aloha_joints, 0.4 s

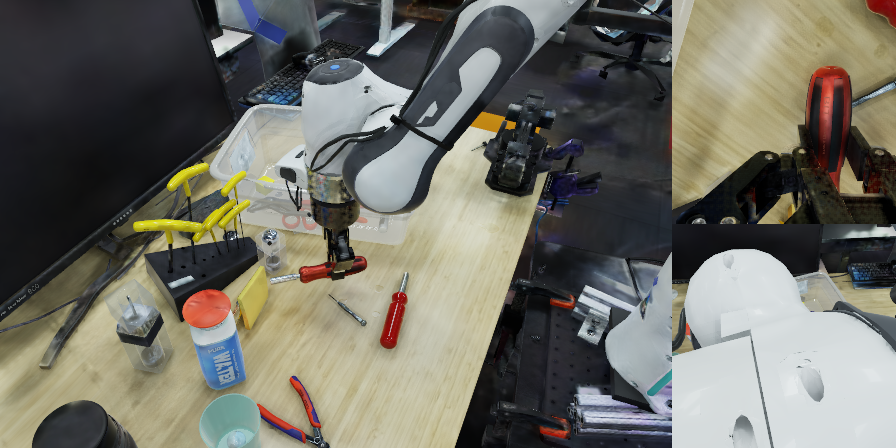R joints -3 13 7 -137 -2 151 -29, 501 32 73, 0 -1 -100, -54 84 -1, 30. Camera 294 579 690, 26 -70 -67, -94 -35 0
[-0.059, 0.225, 0.122, -2.397, -0.031, 2.637, -0.512, 0.34]

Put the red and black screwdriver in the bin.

[-0.105, -0.017, 0.074, -2.269, 0.028, 2.265, -0.477, 0.00]
